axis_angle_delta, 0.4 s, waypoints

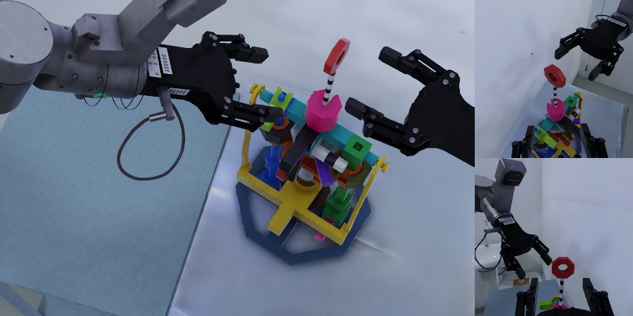R 488 -53 394, 28 96 1, 96 -28 0, 60. L 471 56 368, 40 -76 -52, -88 -47 0, 61. Camera 104 -29 1031, 39 12 -91, 29 -96 0

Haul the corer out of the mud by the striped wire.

right position: -1.7 -5.8 -0.1; rotation: -0.15 -0.32 -0.94 0.6; gripper: 6.0
left position: 0.0 0.0 0.0; rotation: 0.69 0.72 -0.08 0.1; gripper: 6.2
